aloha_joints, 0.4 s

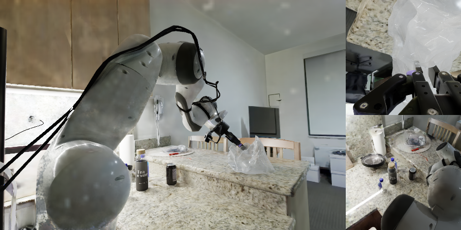R joints -7 29 25 -90 -64 119 102, 759 32 413, 41 -58 -70, 81 58 0, 17. Camera -89 -318 567, 71 70 3, 70 -71 -4
[-0.117, 0.510, 0.429, -1.572, -1.116, 2.074, 1.779, 0.19]

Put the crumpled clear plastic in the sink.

[-0.144, 0.435, 0.488, -1.637, -1.081, 2.141, 1.719, 0.00]
